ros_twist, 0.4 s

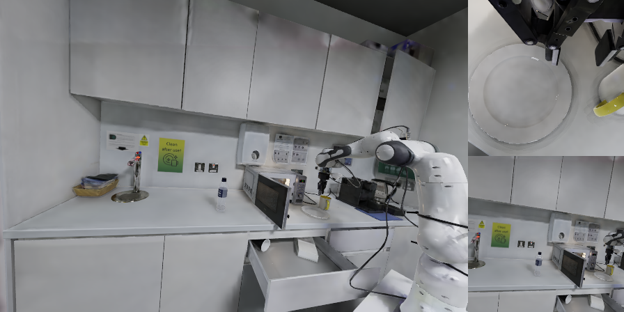R 581 -259 147, 1 -4 -100, 22 -97 4, 45. Camera -28 909 466, 86 -50 -10, -49 -86 11

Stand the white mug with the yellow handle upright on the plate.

twist: {linear: {x: 0.000, y: -0.143, z: 0.000}, angular: {x: -0.01, y: -0.01, z: -0.46}}
gripper: {position: 0.045}
